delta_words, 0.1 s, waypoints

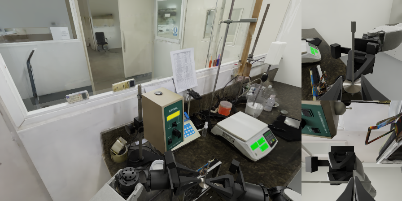R 191 468 300, -95 1 31, 1 100 0, 2. L 142 438 298, 100 0 7, 7 0 -100, 26. Base. Camera 690, 0 48 88, 100 0 0

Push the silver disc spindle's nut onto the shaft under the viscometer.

R left 1 near 1 tipaway 0 close 2 L right 6 up 1 away 1 tipnear 1 close 1 B500499500
